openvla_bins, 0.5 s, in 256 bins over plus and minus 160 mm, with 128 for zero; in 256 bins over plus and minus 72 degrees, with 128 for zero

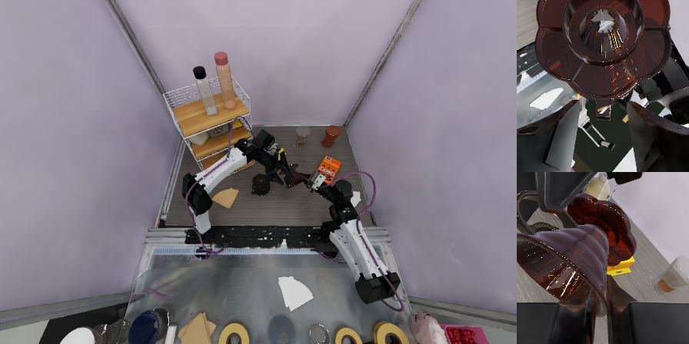R 194 16 814, -76 -53 37, 56 -83 -3, 9. L 120 27 773, 77 47 43, 63 -50 -59, 50. Camera 951, -2 -49 -87

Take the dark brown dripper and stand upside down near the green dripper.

128 128 128 128 128 128 0 128 129 129 128 128 128 149
